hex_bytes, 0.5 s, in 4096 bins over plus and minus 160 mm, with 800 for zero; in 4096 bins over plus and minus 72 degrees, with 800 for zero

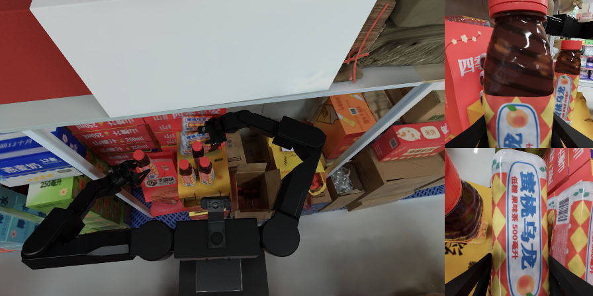R -89 956 550, -64 77 7, -23 -28 93, 56. L -347 964 415, 86 -10 50, 50 -1 -87, 55. Camera 1699, -2 89 46, 100 2 0

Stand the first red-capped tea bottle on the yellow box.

8F98C26948047FB801D7E800800800800800800DA7
